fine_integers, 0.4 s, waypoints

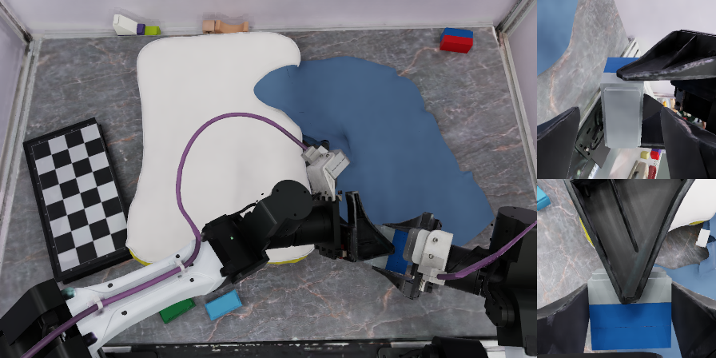R 185 -185 204, 37 85 -37, 93 -30 23, 64. L 195 -173 199, 15 -94 -32, -32 -35 88, 67. Camera 57 -14 884, 34 1 -94, -2 -100 -1
18460,-18511,20357,-17160,-14640,-13688,6357,19506,-17273,19913,19012,-2133,3685,6726

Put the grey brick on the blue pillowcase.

18461,-18511,20358,-17157,-14644,-13695,2278,19506,-17274,19908,19013,-2131,3683,0
